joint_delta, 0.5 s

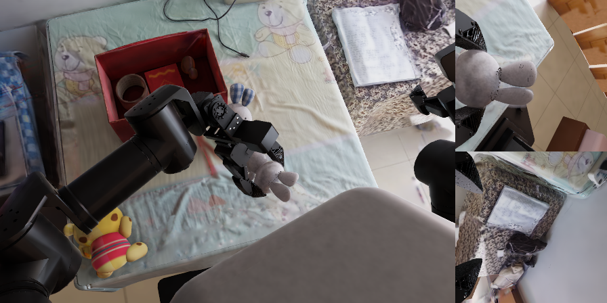R joints 8 -16 -13 -138 65 66 63, 415 -484 231, 70 -34 -63, 10 -82 56, 92. L joints -54 19 -77 -81 7 5 -75, 308 -107 100, -50 -48 -73, -68 73 -2, 70. Camera 150 38 868, 31 -8 -95, -25 -97 0

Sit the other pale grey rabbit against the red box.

R459487779667829542228500 L680606737373747698639460
